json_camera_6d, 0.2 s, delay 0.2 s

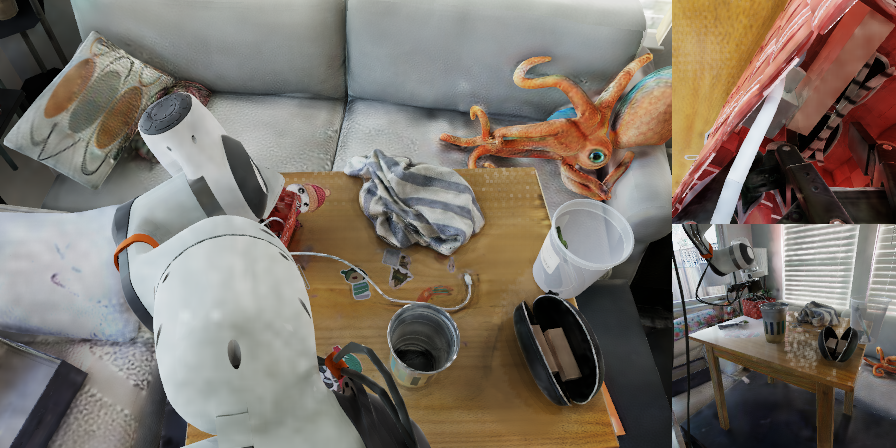R -116 22 917, 23 44 87, -38 -78 49, 43. Camera 800, 1 -54 -84
{"arm": {"position": [-0.116, 0.022, 0.917], "rotation": [-0.896, 0.443, 0.017, -0.378, -0.783, 0.495], "gripper": 0.043}}

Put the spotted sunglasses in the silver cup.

{"arm": {"position": [-0.116, 0.023, 0.919], "rotation": [-0.896, 0.444, 0.018, -0.378, -0.783, 0.494], "gripper": 0.003}}
